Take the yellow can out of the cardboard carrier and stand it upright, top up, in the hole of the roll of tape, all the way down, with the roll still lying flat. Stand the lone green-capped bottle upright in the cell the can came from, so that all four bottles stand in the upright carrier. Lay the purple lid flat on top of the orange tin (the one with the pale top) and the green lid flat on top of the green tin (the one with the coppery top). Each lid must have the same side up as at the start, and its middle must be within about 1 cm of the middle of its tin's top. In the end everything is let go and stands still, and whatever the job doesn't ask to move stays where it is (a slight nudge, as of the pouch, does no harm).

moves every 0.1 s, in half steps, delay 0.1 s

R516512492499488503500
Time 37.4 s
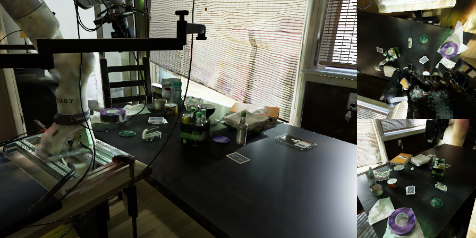C519 R435528585520598499426516565088e376448475

R533524485497476504500
R561546470497450506500
R584564458494428510500
R597578449492412511500
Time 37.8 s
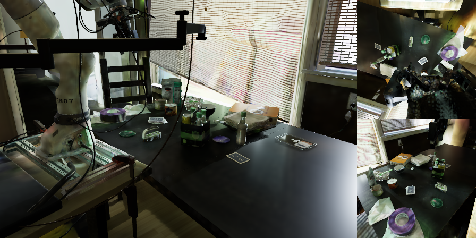C519 R440531583518598501417515554088e378447475

R601582447489404510500
R599582448489400508500
R598582450488398507500
R599580452487398505500
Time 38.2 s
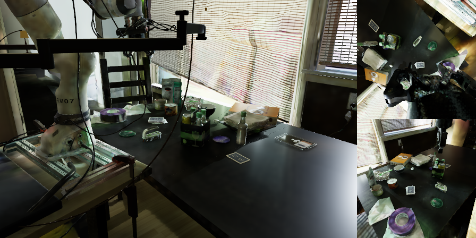C519 R456543574511599502401511510088e385446476

R599580452486398503500
R602580453484398499500
R602580453485398497500
R603580455485398497500
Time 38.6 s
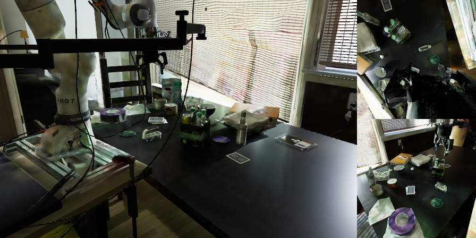C519 R471555565508600499409507460088e395444481

R605580454484398495500
R606580453485398492500
R608580452485398490500
R604576457487402489500
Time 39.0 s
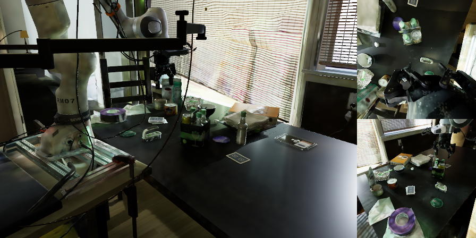C519 R486567557512599497441504420088e403443488

R599572457489406488500
R589566462490420489500
R581560464493434490500
R561548474494456492500
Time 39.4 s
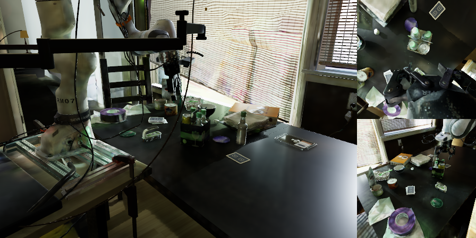C519 R499578550518598498481502402088e412444497

R545536483497472495500
R531520495498484496500
R524506499501492497500
R519498501
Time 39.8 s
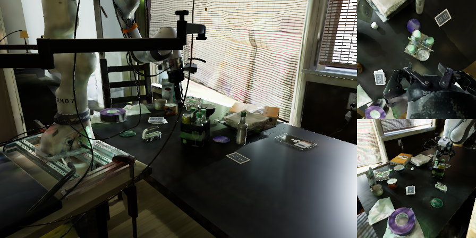C519 R504584547520598498496499400088e416445503

R516494501
R514494501
R513494500
R512496498
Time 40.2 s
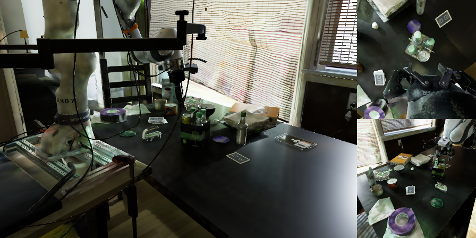C519 R505584547520598499497500400088e417445503

R508498498
R504500500
hold
hold
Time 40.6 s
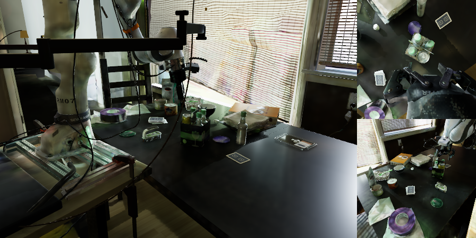C519 R506584547521598500497500400088e417445503

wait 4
R504518503
R510538502
R514560501498498501500
R519576501498496501500
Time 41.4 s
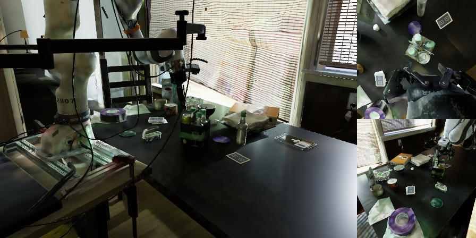C519 R507586547521598501497501400088e419446506

R519578501
R519572501
R515558499
R512546501
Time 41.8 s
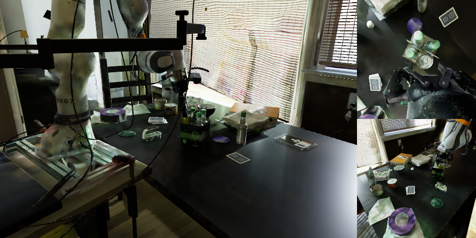C519 R509596547520598500498501400088e425450515

R508526503
R504512503
R502502504
R500498504
